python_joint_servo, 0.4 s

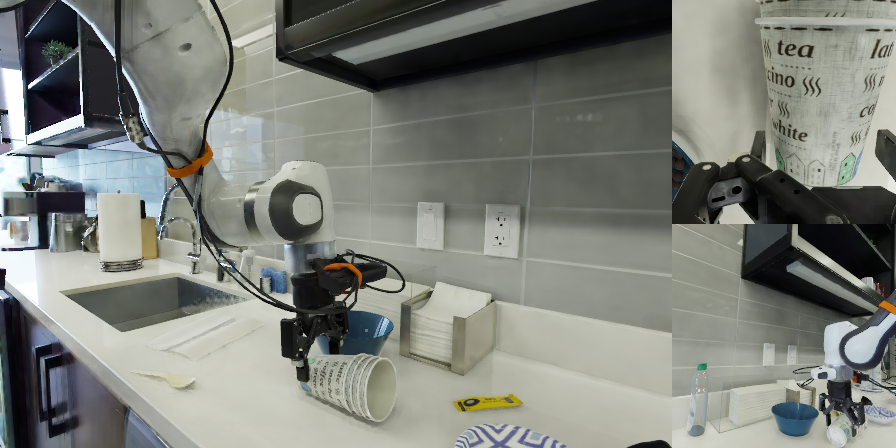R joints 0 9 3 -131 -12 140 -81, 529 5 41, 1 -13 -99, -100 -7 0, 78. Camera 83 -418 341, 75 66 -9, 66 -75 1
arm.servo_j([-0.008, 0.158, 0.055, -2.282, -0.203, 2.437, -1.419])
arm.gripper.move(0.078)

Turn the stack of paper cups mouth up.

arm.servo_j([-0.149, 0.180, 0.053, -2.247, 0.137, 2.409, -1.821])
